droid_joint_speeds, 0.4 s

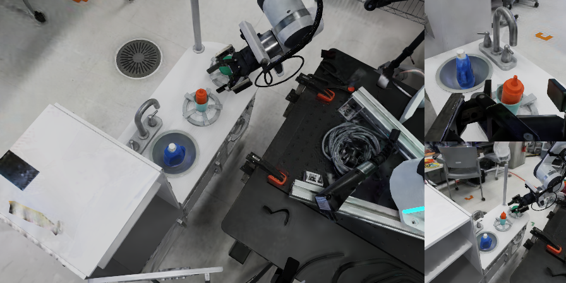R joints -31 70 7 -95 86 120 16, 590 -39 150, 50 77 -40, 84 -54 0, 71. Camera 283 408 1081, 20 -29 -94, -82 -57 0

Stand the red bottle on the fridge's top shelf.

[-0.08, 0.48, 0.04, 0.43, 0.07, -0.33, -0.09, 0.29]
